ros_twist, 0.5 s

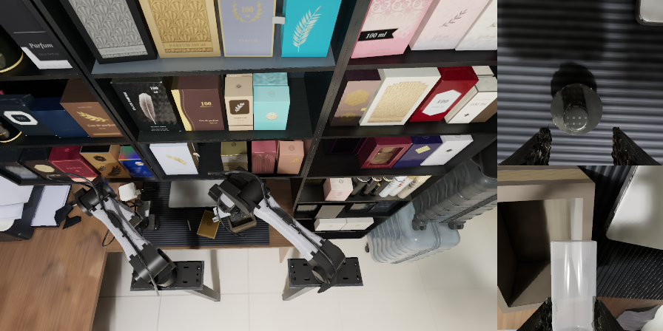R 317 38 127, 24 -14 -96, 93 32 19, 26. L 280 446 90, 32 -1 -95, 3 -100 2, 43. Camera -111 -24 1339, 47 1 -88, -2 -100 -2

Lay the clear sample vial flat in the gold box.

right_twist: {linear: {x: 0.000, y: -0.001, z: 0.000}, angular: {x: -0.01, y: -0.01, z: 0.00}}
right_gripper: {position: 0.022}
left_twist: {linear: {x: 0.002, y: 0.003, z: -0.003}, angular: {x: 0.01, y: -0.01, z: 0.00}}
left_gripper: {position: 0.042}
